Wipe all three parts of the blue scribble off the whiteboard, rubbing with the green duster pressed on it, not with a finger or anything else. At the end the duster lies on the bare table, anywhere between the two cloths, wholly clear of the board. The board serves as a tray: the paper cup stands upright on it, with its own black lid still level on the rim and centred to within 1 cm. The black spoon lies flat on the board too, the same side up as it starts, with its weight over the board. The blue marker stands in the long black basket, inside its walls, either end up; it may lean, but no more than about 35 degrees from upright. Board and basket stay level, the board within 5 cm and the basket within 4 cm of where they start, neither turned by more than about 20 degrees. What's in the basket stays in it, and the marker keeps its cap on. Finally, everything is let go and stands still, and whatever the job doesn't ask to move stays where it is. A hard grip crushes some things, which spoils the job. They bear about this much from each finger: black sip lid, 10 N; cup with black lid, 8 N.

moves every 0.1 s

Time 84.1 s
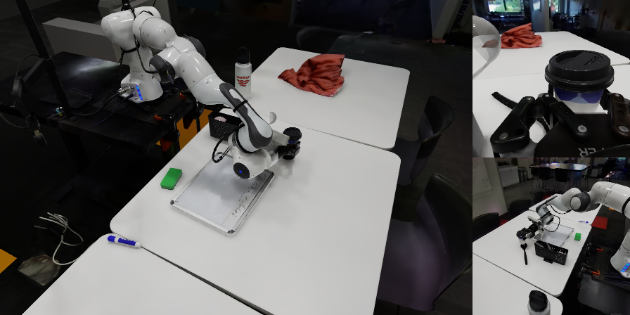C542 R561706510564519575576499435062e445624525

R461493478503500501500
R462493483
R458494484502499500500
R455494486502499500500
R458495490
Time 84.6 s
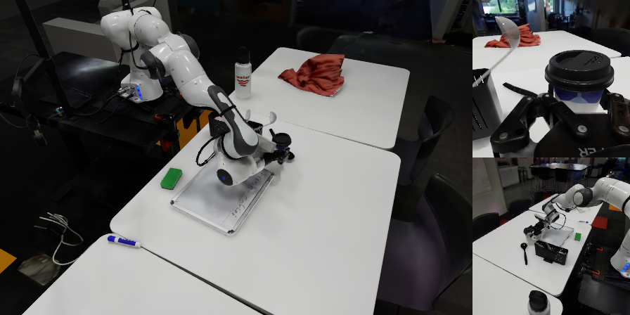C542 R548706500566518573574501433062e440619520

R455495491502499500500
R453496493502499500500
R456496496
R454496497501499499500
R453496497501499499500
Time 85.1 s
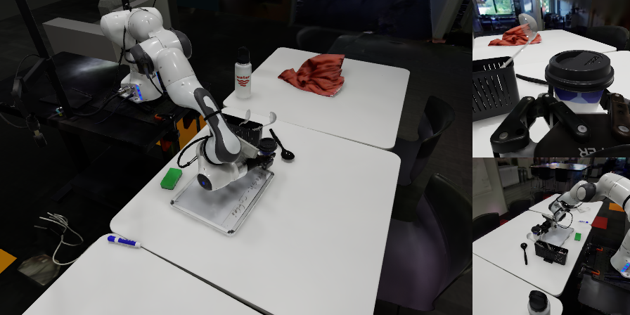C542 R533707493568519571571502430062e434612515

R457496499501499499500
R455495499502499499500
R454495499502500499500
R458495501
R456495501502499499500
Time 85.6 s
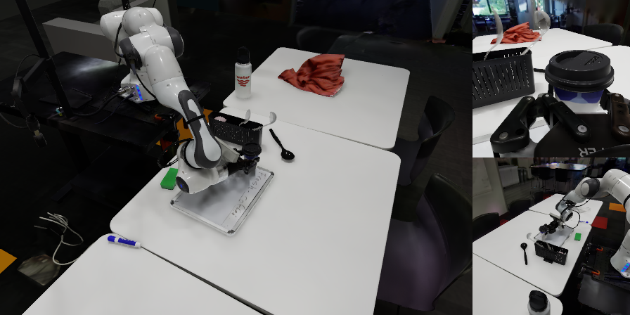C542 R517708488571519568568503427062e427607512

R455494501502499499500
R459494502502499499500
R458493502502500499500
R459492503502501499500
R461491504502501499500
